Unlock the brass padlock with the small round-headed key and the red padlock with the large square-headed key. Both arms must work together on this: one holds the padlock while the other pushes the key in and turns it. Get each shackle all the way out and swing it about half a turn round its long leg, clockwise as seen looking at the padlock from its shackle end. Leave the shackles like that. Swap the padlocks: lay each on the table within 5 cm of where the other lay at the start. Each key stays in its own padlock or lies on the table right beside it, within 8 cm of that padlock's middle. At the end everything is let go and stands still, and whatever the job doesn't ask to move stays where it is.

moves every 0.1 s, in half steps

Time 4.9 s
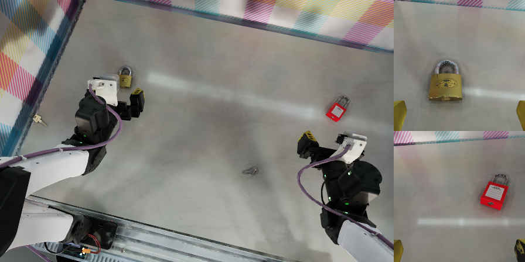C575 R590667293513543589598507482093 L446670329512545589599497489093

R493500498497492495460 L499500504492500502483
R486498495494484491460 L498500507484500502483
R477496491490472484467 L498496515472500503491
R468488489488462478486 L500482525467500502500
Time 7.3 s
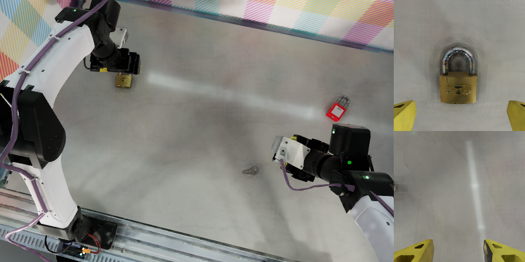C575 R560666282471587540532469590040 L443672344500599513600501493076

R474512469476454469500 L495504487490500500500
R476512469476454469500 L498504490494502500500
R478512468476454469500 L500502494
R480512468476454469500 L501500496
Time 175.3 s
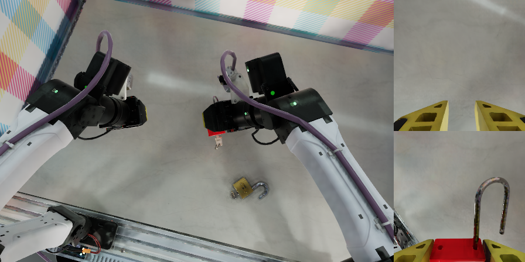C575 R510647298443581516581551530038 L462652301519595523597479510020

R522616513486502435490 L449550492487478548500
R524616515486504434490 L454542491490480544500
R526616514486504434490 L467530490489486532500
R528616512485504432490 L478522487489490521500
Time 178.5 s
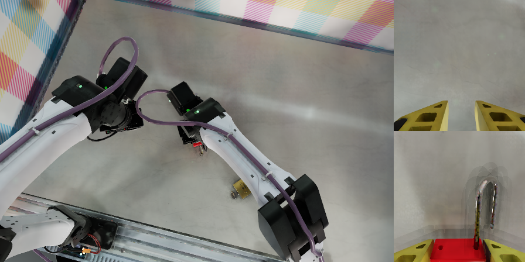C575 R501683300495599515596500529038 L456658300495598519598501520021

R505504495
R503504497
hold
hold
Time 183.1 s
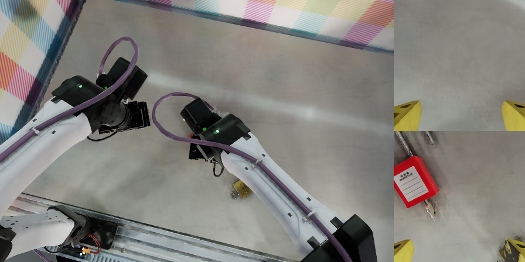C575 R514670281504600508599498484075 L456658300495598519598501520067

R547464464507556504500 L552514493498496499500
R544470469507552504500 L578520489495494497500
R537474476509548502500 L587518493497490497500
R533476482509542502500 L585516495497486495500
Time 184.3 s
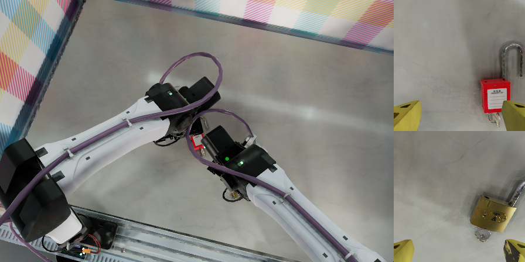C575 R526672265507600505579497439075 L490668297496599515597501524067

R531484490506530500500 L558518484491490498500
R529484493507530502500 L545516481491490498500
R529484491507528502500 L533512482489490499500
R531484490506528500500 L529510483490492500500
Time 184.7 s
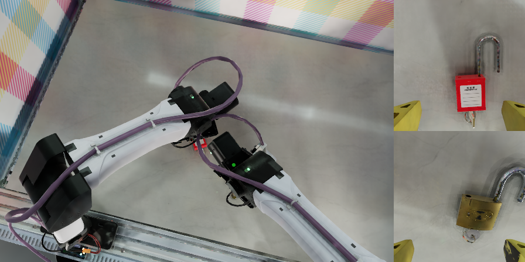C575 R529673262508600504572497431075 L498670296497599515596499527067

R525482492506524500500 L522510482490494500500
R521484495506522500500 L516510480490494500500
R518482500506516500500 L507508480488496503500
R520482499506516500500 L502506483490496502500
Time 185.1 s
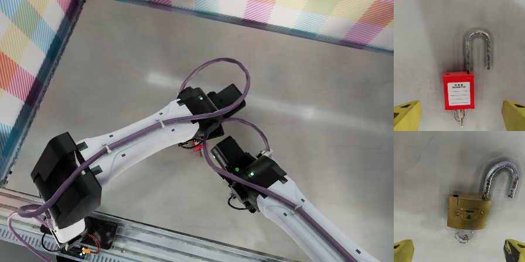C575 R531673260509600504566497425075 L502671296497599514596499528067

R520482499506516500500 L498504484490496502500
R523484494506518500500 L496504483490498502500
R523484494506518500500 L496504483490498502500
R520484499506514500500 L494504483490498502500
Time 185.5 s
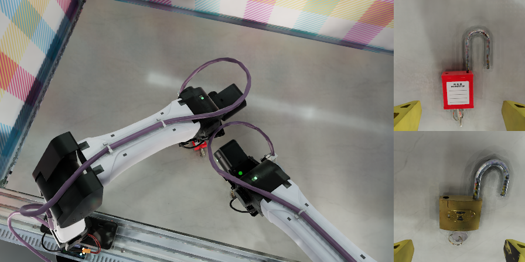C575 R533674258509600503561497421075 L502671296497599513596499529067

R516482504506510500500 L494504485492498502500
R512480507504508501500 L498502490494500501500
R512480507504506501500 L499502494
R512480507504506501500
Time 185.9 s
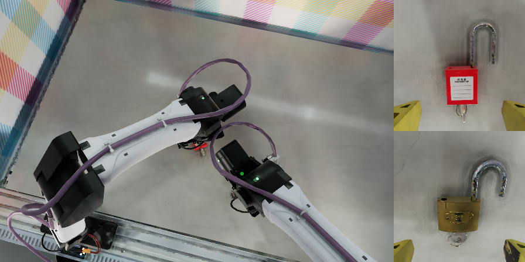C575 R534674258509600504559498419075 L502672294496599510596501529067

R512480505504506499500
R509482504
R507486502
R506490500
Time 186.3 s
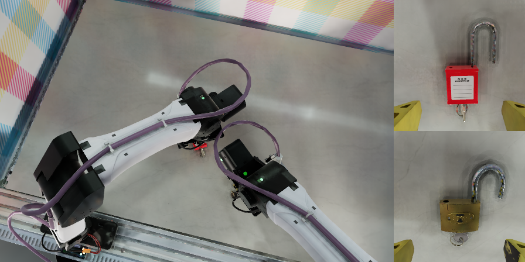C575 R534673259508600505558500418075 L502672294496599509596501529067

R504492499
R502492500
R499494502
R499496502
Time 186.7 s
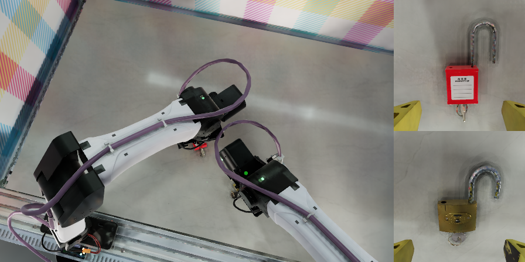C575 R535672259509599505557499418075 L502672294496599509596501529067

hold
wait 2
R500522502 L500518500500498500500
R500540502 L501536498500496500500
R500544502 L501538498
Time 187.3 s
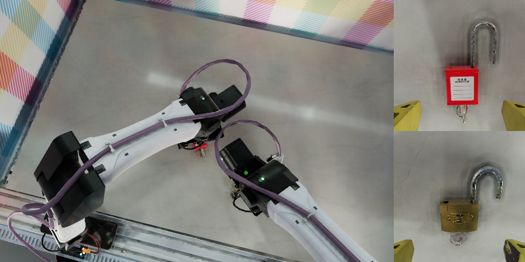C575 R535672259509599506557500418075 L501673294496599509596501530067

R502556501 L501546498
R502560501 L504542501
R502562501498502500500 L505540503
R502560501 L505536503
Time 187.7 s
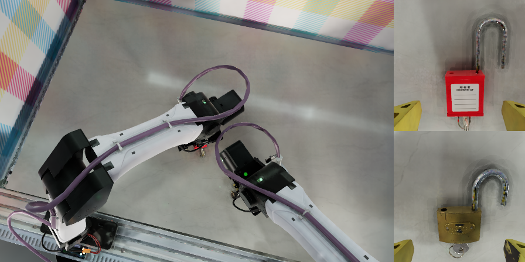C575 R535677259509599506557500418075 L501678293495600509595502530067

R500554502 L503534503
R500550500 L503532503
R501550498 L502532501
R503552495 L502532501
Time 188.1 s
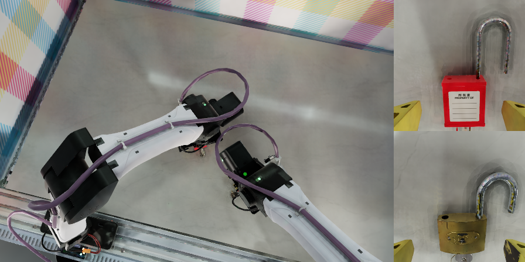C575 R535680260508599507556501417075 L501681293496600509595502530067

R503552495 L500532502
R503546495 L500526502
R500538494 L500520502
R502534493 L500516502
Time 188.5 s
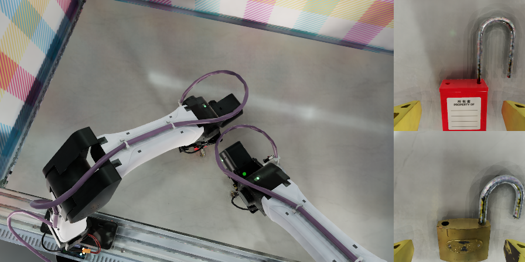C575 R535681261508599507556502417075 L502682294496600509595501530067

R502534491 L500514502
R504534491495498497500 L498514500
R504534491495498497500 L498514500
R502526491 L498512500
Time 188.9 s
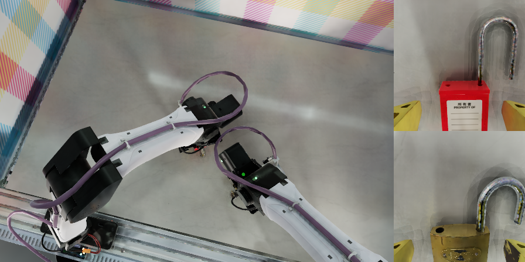C575 R536684260509599506556500417075 L501683293496600509595501530067

R499514496 L500508502
R498504500 L500504502
hold
hold
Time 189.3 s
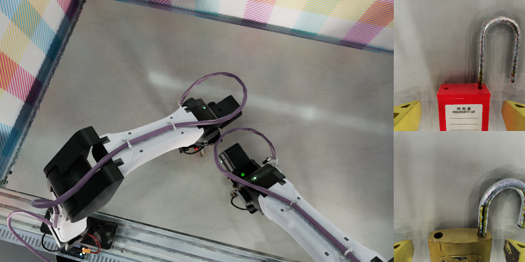C575 R536685260509599506556500417075 L502684294496599509595501531067

hold
hold
hold
R500500498498500500460 L500498500500498500460
R500500498498500500460 L500498500500498502460
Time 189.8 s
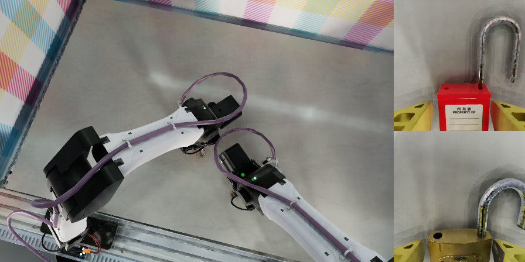C575 R536685260509599506556500417051 L502684294496599509595501531043

R500500498498500500460 L500498500500498502460
R500500498498500500460 L498498500500500502463
R500500498498500500460 L498498500500500502463
R500500498498498500460 L498498500500500502463
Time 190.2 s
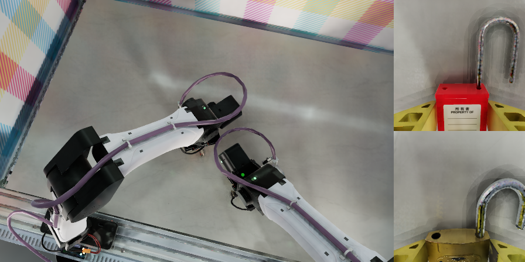C575 R536686260509599506556500417047 L502684294496599509595500532038

hold
hold
hold
hold
R500488498 L498486500
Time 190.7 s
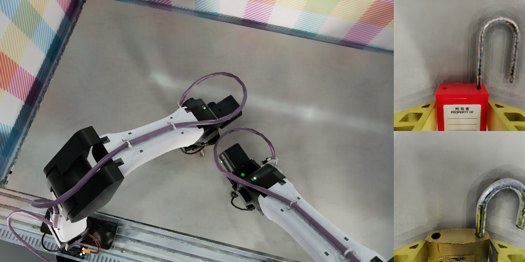C575 R536686260509599506557500418047 L502684294496599509595501532038

R500476498500500500490 L500474498
R500456498 L500454500
R498434500 L502436501
R501412512 L496420509503504497490
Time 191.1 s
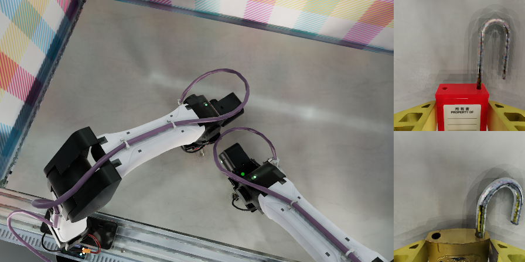C575 R537683258511599502557496418047 L502680294494599508595503532038

R505398519507500504490 L489408513503506497490
R532406531508498506490 L467414533505510497490
R557422537505498505490 L451418551509518494490
R570438542505496503490 L435424570511520493490
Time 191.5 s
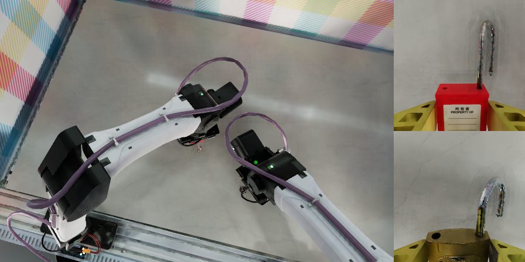C575 R542675263510599503556497417047 L498674298494599508596503529038

R547450532505494503490 L450436558511518493490
R542450535507492504490 L451444553511522495490
R546448542508492506490 L452448555511526495490
R561448553508492506490 L446444563513530495490
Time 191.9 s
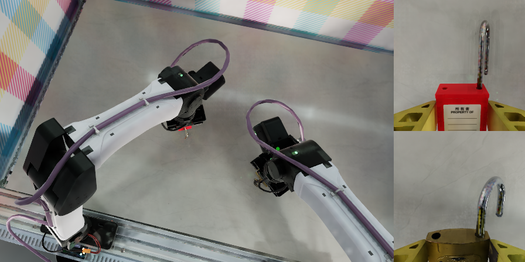C575 R551671268509600502557496418047 L490671306494599510598504522038

R548454546507494504490 L454444557513524493490
R546462542505492505490 L453448561515524492490
R547468542503490503490 L454452563517528492490
R560468549503490503490 L450452574518530491490
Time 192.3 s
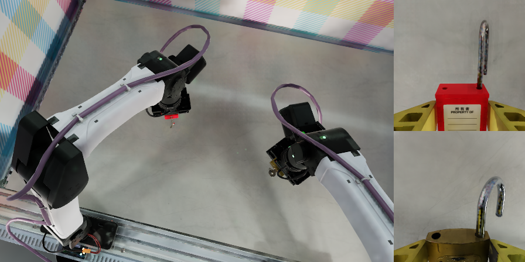C575 R561668275508600502558497419047 L481670314494599510599505513038

R550468543505494503490 L463452565518524489490
R548470544505492503490 L464458571520524489490
R550472545503492505490 L467464574522528488490
R561474553503492505490 L462468586524530488490
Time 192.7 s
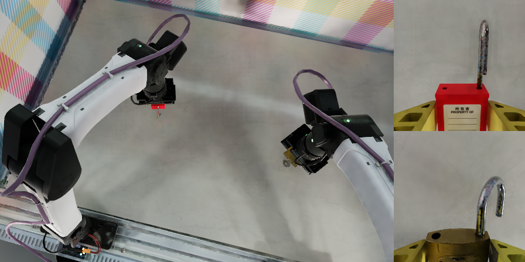C575 R570667281507600502560497420047 L472670321494599512600506505038

R550474545507494502490 L471470575521524486490
R548476544507492502490 L470478578521524486490
R550478545505492503490 L472486577519528487490
R562480557505492503490 L468496586519530487490
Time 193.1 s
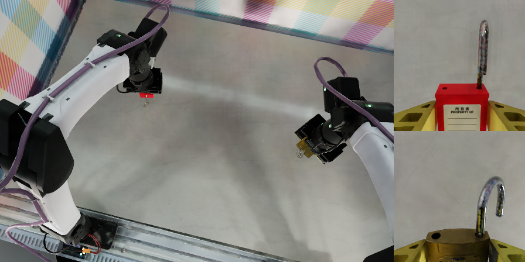C575 R579667287507600501562497421047 L464670330496599516600504497038

R555480546507496502490 L475498574518526489490
R554482542507494502490 L477506574516524490490
R552484545505492503490 L481504573518524489490
R564486558507492504490 L475508580519524487490
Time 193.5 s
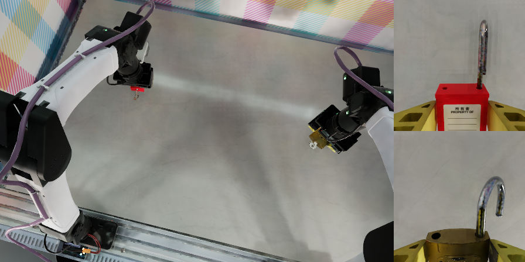C575 R589669294506600500563497422047 L456674336497599517599504489038

R552486545507496502490 L482500570519520487490
R551486541507496502490 L487500563518516489490
R552486543505494503490 L497500552518514489490
R563490556507494502490 L498506550517512487490
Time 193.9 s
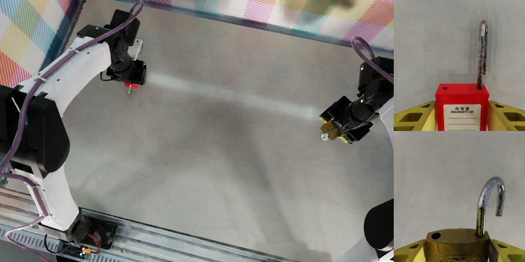C575 R598671300505600500564497423047 L452677341498598518599504485038

R552488543507496502490 L503502545516510488490
R552490536505496503490 L493506539514508488490
R553490538503494503490 L489512532512506491490
R564492552504494501490 L486516528512506491490
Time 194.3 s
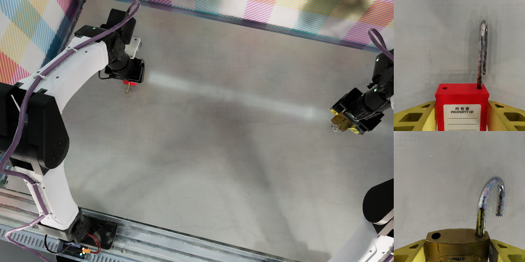C575 R608673307505600501565497424047 L449679343500598520599504484038

R556508550504496501490 L482520519512506491490
R538520538 L481520515510506491490
R514512521 L487512514510506491490
R496512517 L489502513512506489490
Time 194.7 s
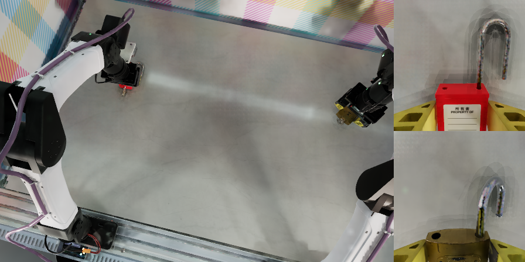C575 R615679313505600500566497425047 L446683342499598519599504484038

R490506519506498500490 L491498515514508488490
R489500523508498500490 L491498513512506491490
R490506525508500500490 L486498510513506493490
R486512528508500500490 L483500506511506493490
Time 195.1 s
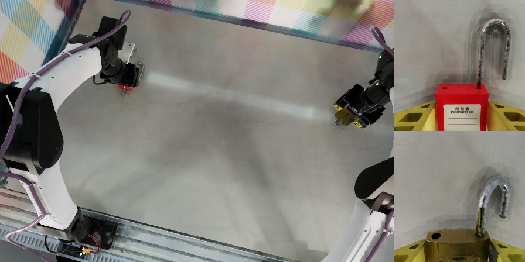C575 R615681312504600499567496425047 L445684342502598520599502483038

R485514531508500500490 L481500505511504493490
R487508530510500500490 L480502503507504496490
R487504532510502500490 L484502502507504496490
R490500533512502499490 L488504503505504497490
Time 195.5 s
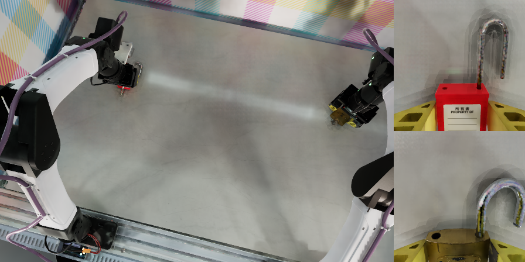C575 R613684313504600498568496426047 L444684342503597522599501483038

R488502534510504500490 L488502503505504497490
R490498533512504499490 L488502503505504497490
R492496533512504499490 L488504503505504497490
R492496527510504500490 L490502502505504497490
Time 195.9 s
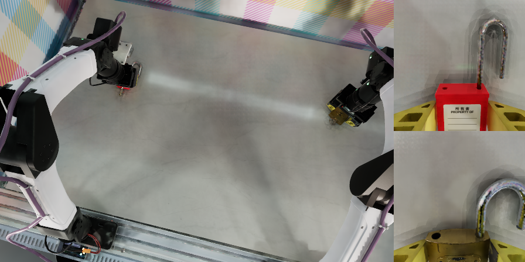C575 R612685314504600498568496427047 L444684342504597523598500483038

R492496527510504500490 L492504502
R492496527510504500490 L492504502
R492496527510504500490 L492504502
R492496525510502500490 L492504502
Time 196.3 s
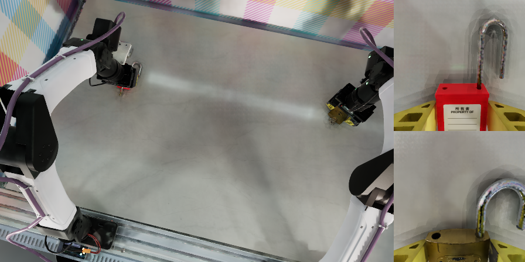C575 R612685315504600499567496426047 L443684342504597523598500482038

R495496520508502500490 L492502502
R499496513 L492504502
R501496506 L492502502
R503496503 L492502502
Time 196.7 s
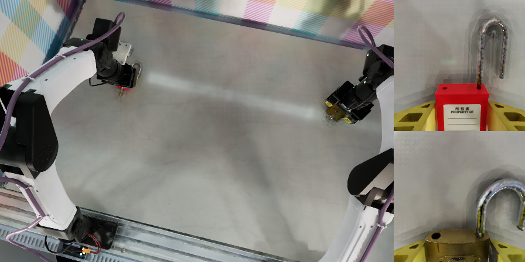C575 R611685317504600501567498425047 L443684342504597523598500482038

R504496501 L492502502
R504496499 L492504502
R504496499 L492502502
R502496500 L492502502
R502496500 L492502502
R502496500 L492502502
R502496500 L492502502
L492502502
L492502502
L492504502
L492502502
L492502502
L492502502
L492502502
R500496500500498500520 L496498501502500500520
R500494498500498500520 L500492498500500500520
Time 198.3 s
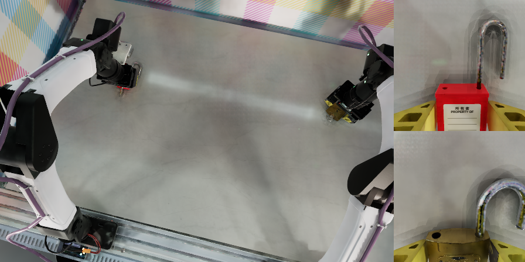C575 R611685318504600503567499425057 L443684342504597523598500482047

R500486498500500500518 L498482499500500500518
R497484495 L498474500
R497464495 L501452504
R495450487 L500430510506500499500
